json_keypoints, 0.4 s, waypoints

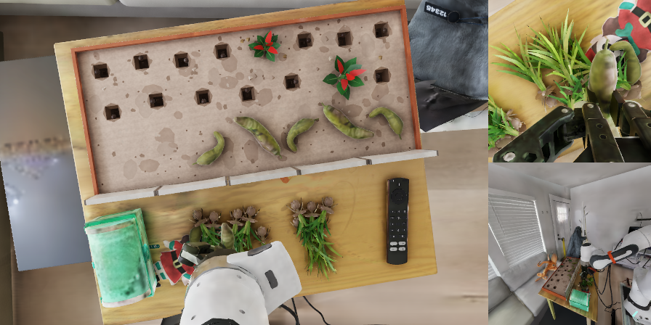R 414 101 81, 0 -1 -100, 35 94 -1, 17. Camera 602 102 777, -6 -5 -100, 0 -100 5
{"arm": {"points": [413.9, 102.2, 201.1, 407.9, 83.9, 81.2, 420.8, 118.6, 80.9]}}

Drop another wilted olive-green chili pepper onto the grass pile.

{"arm": {"points": [415.0, 102.7, 183.2, 411.9, 93.2, 63.2, 418.4, 112.4, 63.2]}}
